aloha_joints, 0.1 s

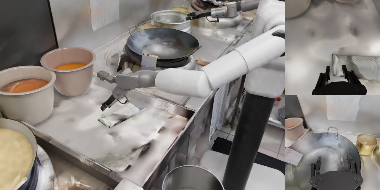R joints 101 102 -127 -98 82 -10 11, 489 -480 346, 95 18 -24, 18 -98 -2, 70. L joints -59 33 73 -51 -69 37 0, 650 278 108, 58 -13 -81, -28 -96 -4, 34. Camera 69 1132 875, 34 -75 -56, -91 -42 0
[-1.037, 0.584, 1.275, -0.891, -1.204, 0.653, 0.005, 0.47, 1.768, 1.787, -2.211, -1.708, 1.433, -0.171, 0.191, 0.97]

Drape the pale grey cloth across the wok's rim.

[-1.038, 0.590, 1.294, -0.879, -1.177, 0.638, -0.023, 0.47, 1.768, 1.787, -2.211, -1.708, 1.433, -0.171, 0.191, 0.98]
